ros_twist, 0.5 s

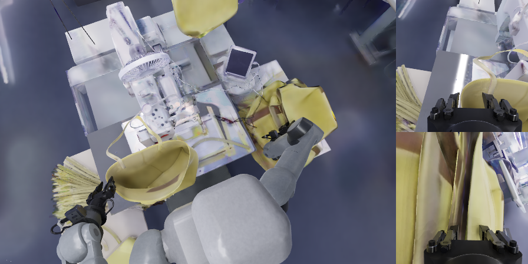R 278 -727 235, 40 -83 -39, -22 -50 84, 37. L 291 321 728, 63 -10 -77, 8 -98 19, 46. Camera 120 9 1594, 24 -10 -97, -39 -92 0

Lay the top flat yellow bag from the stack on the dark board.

right_twist: {linear: {x: -0.010, y: -0.006, z: 0.080}, angular: {x: -0.14, y: -0.02, z: -0.02}}
right_gripper: {position: 0.000}
left_twist: {linear: {x: 0.085, y: -0.052, z: 0.042}, angular: {x: 0.12, y: -0.21, z: -0.35}}
left_gripper: {position: 0.052}
